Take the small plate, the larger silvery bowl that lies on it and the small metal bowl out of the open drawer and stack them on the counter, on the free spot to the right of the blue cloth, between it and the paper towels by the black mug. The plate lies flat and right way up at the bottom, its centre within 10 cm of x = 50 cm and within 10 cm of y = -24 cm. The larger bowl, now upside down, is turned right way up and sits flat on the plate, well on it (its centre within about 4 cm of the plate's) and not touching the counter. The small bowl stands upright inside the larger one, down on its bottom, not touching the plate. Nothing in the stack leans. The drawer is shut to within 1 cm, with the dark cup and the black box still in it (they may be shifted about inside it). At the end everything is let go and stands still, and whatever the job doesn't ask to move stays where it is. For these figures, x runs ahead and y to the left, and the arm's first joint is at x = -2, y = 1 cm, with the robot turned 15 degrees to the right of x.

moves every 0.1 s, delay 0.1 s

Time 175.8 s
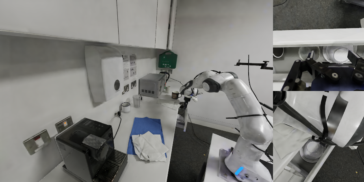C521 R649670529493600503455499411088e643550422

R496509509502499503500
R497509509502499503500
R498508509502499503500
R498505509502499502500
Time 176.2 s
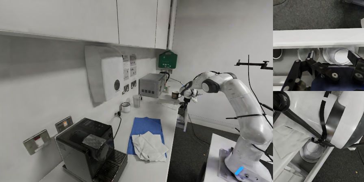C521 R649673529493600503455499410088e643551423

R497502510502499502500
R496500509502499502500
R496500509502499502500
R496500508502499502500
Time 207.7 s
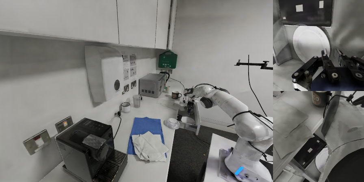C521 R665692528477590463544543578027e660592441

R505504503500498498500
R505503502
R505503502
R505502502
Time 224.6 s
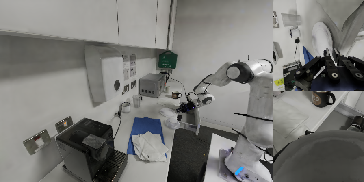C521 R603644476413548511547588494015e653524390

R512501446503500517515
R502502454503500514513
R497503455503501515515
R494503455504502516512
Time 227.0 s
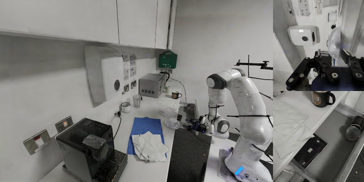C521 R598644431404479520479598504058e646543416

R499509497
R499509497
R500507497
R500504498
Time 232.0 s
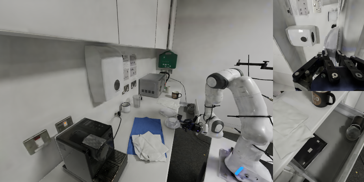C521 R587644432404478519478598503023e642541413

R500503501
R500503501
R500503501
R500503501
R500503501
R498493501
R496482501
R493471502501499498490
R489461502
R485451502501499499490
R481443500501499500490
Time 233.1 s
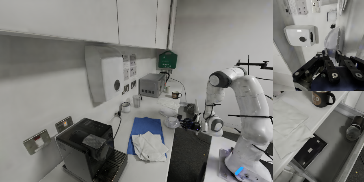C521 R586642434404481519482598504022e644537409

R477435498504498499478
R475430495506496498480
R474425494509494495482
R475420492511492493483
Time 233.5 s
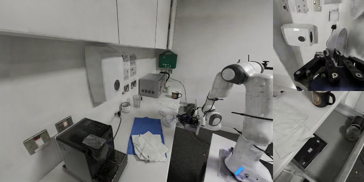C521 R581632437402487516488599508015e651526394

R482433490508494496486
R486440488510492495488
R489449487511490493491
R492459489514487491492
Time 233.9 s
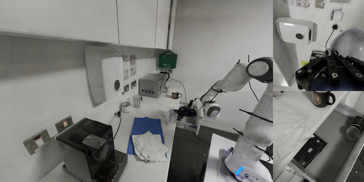C521 R576620439401497511499598517008e662518374

R492463494516485489492
R494468498517484488492
R495472501517484488492
R495474502517485488492
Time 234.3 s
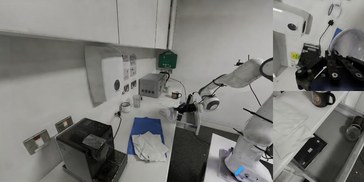C521 R576617441401513501513594533008e667517367

R495476502516485487492
R495478501516485487492
R495478500516485486492
R495479500516485486492
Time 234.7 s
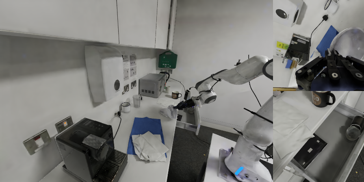C521 R577617446405532494524583551008e668517365

R496481500516485486492
R496482500516485486492
R496484500515485486492
R496486499515486485492
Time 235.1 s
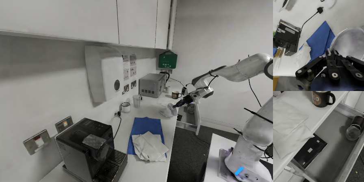C521 R578617450414550490531567568008e667517364

R496488500515486485492
R496491499515486485492
R497493499515486485492
R497496500515486484492
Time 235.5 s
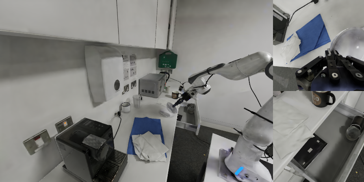C521 R579618454426567491533548582008e666517363

R498498501514487484492
R497500501514487484492
R497502502514487483492
R498505502514487483492
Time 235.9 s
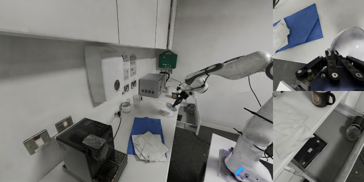C521 R580621457440580496530526592008e664517363

R498506503514487483492
R499507503514487483492
R499507504514488482492
R499507504514488482492
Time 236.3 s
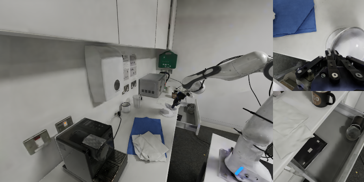C521 R581625461456590505521505598008e661517364

R500507505515489482492
R500508505515489482492
R502509505515489482492
R503513503515489482492
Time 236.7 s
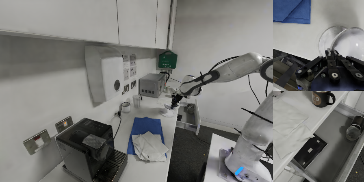C521 R580628465472594517509485598008e658517366

R505514501514490483492
R505512498510493487492
R506511496508495489492
R507508495506496491492
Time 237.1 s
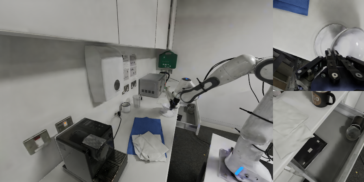C521 R580633467484595528496471596008e655518369

R507506495506497492492
R507506495506498492492
R508505495506498493492
R508505495505498493492
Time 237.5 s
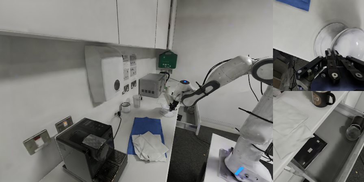C521 R580637467489594533490466593008e654518371

R508504495505498493492
R508501495503499495492
R508498496502500496492
R508496496502501497492
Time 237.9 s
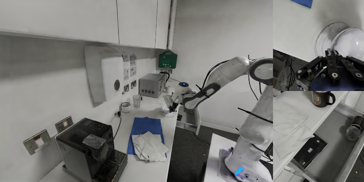C521 R580640467491593536486463592008e653519373

R509494497502501497492
R508494497502501497492
R508494496502501497492
R508495496501501497492
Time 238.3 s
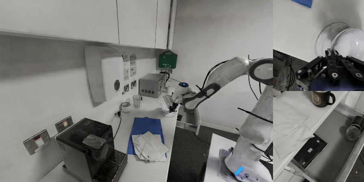C521 R580640467492593536486463592008e653519373

R508495496
R508495497
R506495497
R504497498
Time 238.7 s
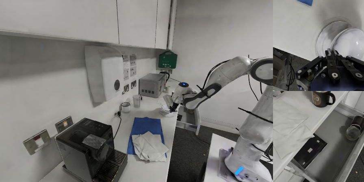C521 R581639466494593537486462592008e653519371

R502499499
hold
hold
R498501501
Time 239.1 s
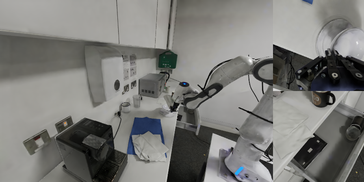C521 R582638465494593537486462591008e654518370

R498501501
R498501501
R498501501
R498501501
R498501501
R498501501
R497506501500500501492
R496509500499500502492
R495512500499500503492
R494513500499500504492
R495510501500500504492
R496510501500500504492
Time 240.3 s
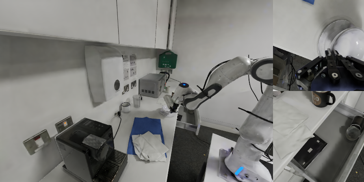C521 R581640465494593536486463592008e653519372

R497510502500499503492
R498510501
R499508501
R499506501
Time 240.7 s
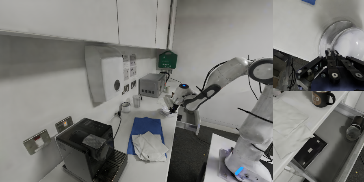C521 R581643465493593536487464592008e652519373

R499504502501500502518
R499502502501500502518
R499502502501500502518
R499502501501500502510
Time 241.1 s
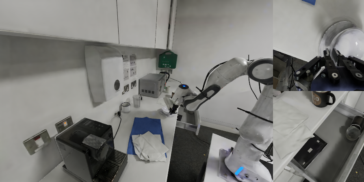C521 R581643465492593536487463592020e652519374

R500503500
R501504499
R502504499
R501503499
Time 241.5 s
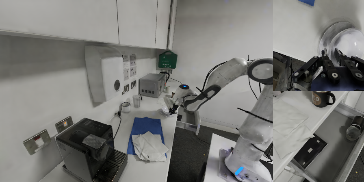C521 R580643465491593537487462592026e652519374

hold
hold
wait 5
R502478492
R504457483
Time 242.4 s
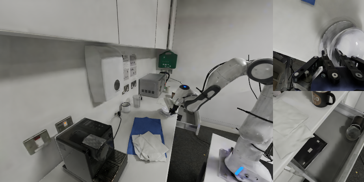C521 R581644465491593537488463592026e653519374

R517453489499503500500
R532456495498505499500
R535470498497505498500
R540485505496506499500
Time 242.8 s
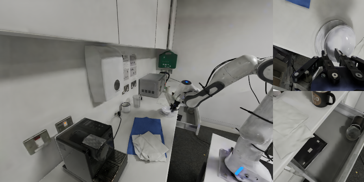C521 R584633466491592537492462592026e656518366

R540495510495507499500
R542500515494508499500
R533500512495506499500
R532500513495506499500
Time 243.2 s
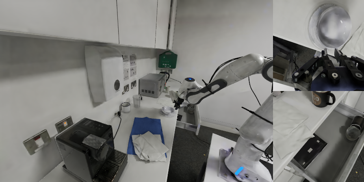C521 R595631470494593536500464593026e659517363

R533500515494507500500
R537500519494508500500
R528499516494506500500
R528499518494506500506
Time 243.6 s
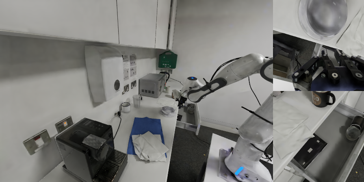C521 R606631475497594534509467594026e660517364

R529500520494507500506
R533500524493508500505
R525500519494506500500
R526501521494506500500
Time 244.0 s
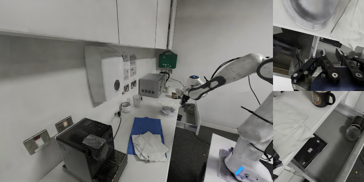C521 R616631481500595531518469594032e661517367

R527502522493507500500
R532502525493508501500
R524501520494505501500
R524503522494505501500
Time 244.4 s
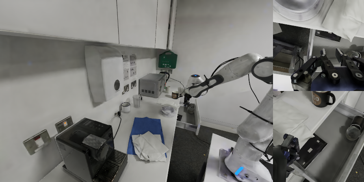C521 R626631488503596528526472592032e661518371

R525505523493506501500
R529506526493507501500
R521505521494504501500
R521507523494504501500
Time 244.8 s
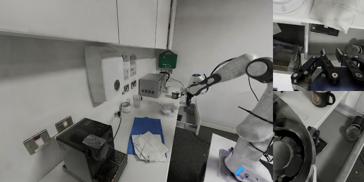C521 R635633494505597525533474591032e661519376

R522509525494504502500
R526511529494505502500
R528514533494505502500
R528517535494505502500
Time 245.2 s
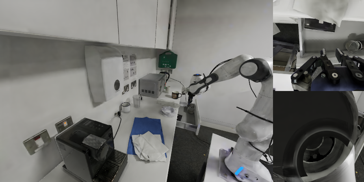C521 R644635501506597523539477589032e660520383

R527518536494505502500
R516514527495503502500
R515515527495502502500
R515516529495502502500
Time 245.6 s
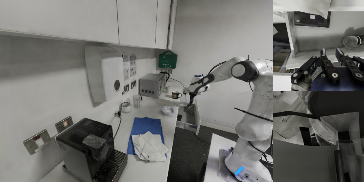C521 R653640510508598520545478586032e660524392

R519518532495503502500
R515515526495502502500
R516517528495502502500
R517518530495502503500
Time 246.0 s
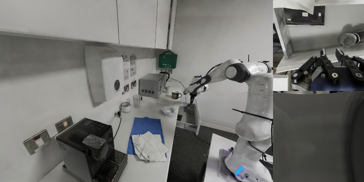C521 R660645517509598518549480585032e660528400

R519520534495502503500
R514516528496501503500
R515517529496501503500
R516518531495502503500
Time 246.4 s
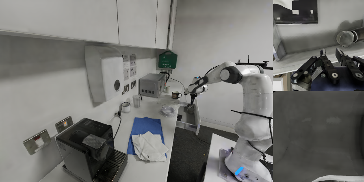C521 R667650525510598517553481583032e660533409

R519520534495502503500
R514516528496501503500
R514519529496501503500
R514522530496502503500
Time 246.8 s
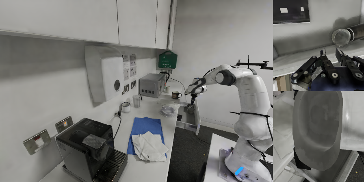C521 R674655532510598514556482581032e661539416

R516524533496502504500
R512532530496501504500
R508536525497500504500
R502535519497499504500
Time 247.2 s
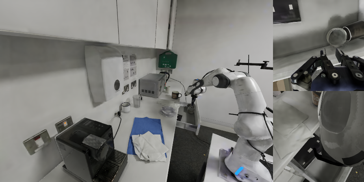C521 R680662539511599513559483579032e662547424

R499531516497498503500
R497523514498498503500
R496518512499498504500
R496514509499498504500
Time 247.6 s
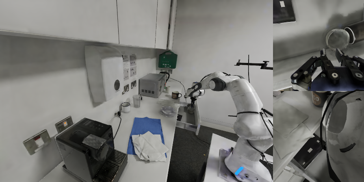C521 R682671542511599511559485579032e663555429

R496512508499498504500
R496511507500498504500
R496511507500498504500
R496511506500498504500
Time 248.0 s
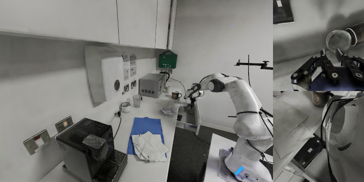C521 R682675543511599510559485579032e663558431

R496510506500498504500
R496507506500498504500
R496505506500498504500
R496502505500498504500
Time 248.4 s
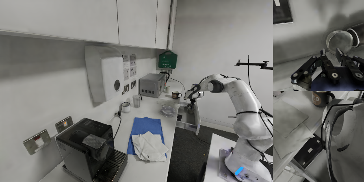C521 R682677544511599510559485579032e663559432

R496501505500498504500
R495501505500498504500
R495501504500498504500
R496502503499499503500
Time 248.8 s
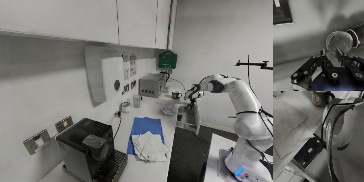C521 R681677544510599511559485580032e663559432

R498502502
R498502501
R498501499
R498500498
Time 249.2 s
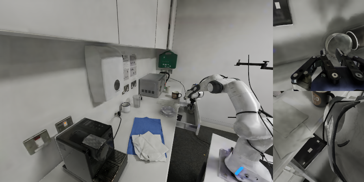C521 R681678545508599511558486580032e663561433

R499499498
R499499498
hold
hold
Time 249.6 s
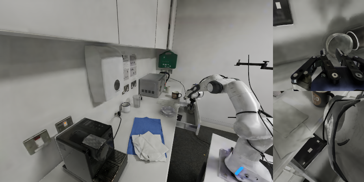C521 R681678545508599510558487580032e663561433

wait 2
R500508499
R501515499
R502520499
R502521501
R502518504
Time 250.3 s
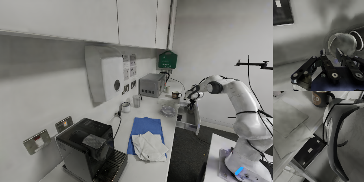C521 R681681544508599508559489580032e663562433

R502512506
R501510507503499500500
R501509507503499500500
R501510507503499500500
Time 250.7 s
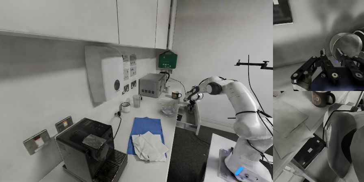C521 R681685543507599508559489580032e663564434

R501511506
R501511506
R501508506
R501505507
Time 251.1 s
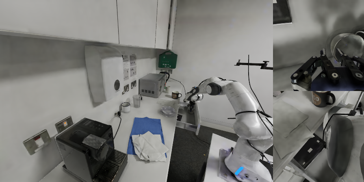C521 R681687543507599508559489580032e663565435

R501503507
R501502507
R501502506503500499467
R501502506502500499467
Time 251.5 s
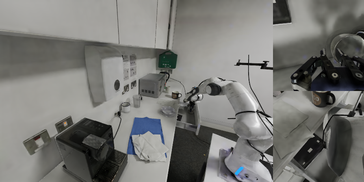C521 R681688544507599508559489580031e663566435

R501502504502500500470
R501502503501500500480
R501501502501500500489
R501501500500500500495
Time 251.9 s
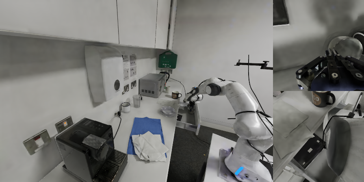C521 R681688545507599510559487580005e663567435

R501501500500500500495
R501501500500500500495
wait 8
R498484497
R497467495500499499495
R491445489500497499495
R486424482499496499495
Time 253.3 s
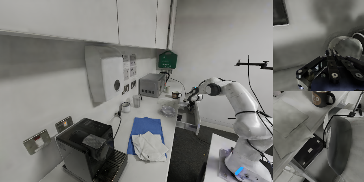C521 R681686546507599511558486580005e663565435

R486434478498497500495
R482430468497497500495
R481430462497496500495
R477430455497495500495
